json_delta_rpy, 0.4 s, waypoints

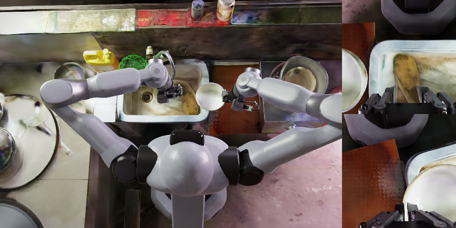R 312 -172 182, 3 23 -97, 25 94 23, 6. L 331 53 216, 0 -22 -97, -4 97 -22, 35. Camera -28 -6 1487, 21 7 -98, 1 -100 -6

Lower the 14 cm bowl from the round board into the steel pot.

{"right": {"position": {"x": 7.9, "y": -122.0, "z": 74.4}, "rotation": {"roll": -1.5, "pitch": -0.3, "yaw": -17.8}, "grip": 0.00}, "left": {"position": {"x": -37.2, "y": 156.1, "z": -26.6}, "rotation": {"roll": 0.1, "pitch": 0.1, "yaw": 27.5}, "grip": 0.44}}
